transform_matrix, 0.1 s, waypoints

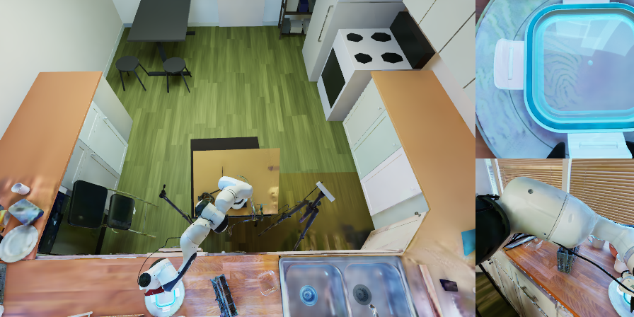R 546 -502 38, 0 2 -100, 11 -99 -2, 47. Camera 576 -22 1701, -48 3 -88, 7 100 0
matrix: 0.994 0.109 0.003 0.546 0.109 -0.994 0.017 -0.502 0.004 -0.016 -1.000 0.038; gripper: 0.047

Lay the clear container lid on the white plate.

matrix: 0.992 0.124 0.007 0.542 0.124 -0.992 0.001 -0.505 0.007 0.000 -1.000 0.028; gripper: 0.004
